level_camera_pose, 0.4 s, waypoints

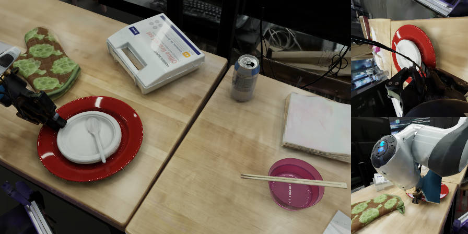R -292 680 518, 68 70 -21, -67 72 20, 27. Camera 719, 0 78 62, 100 0 0
R427670380568570479433572520027

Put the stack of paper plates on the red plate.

R416647383570568479435573519067
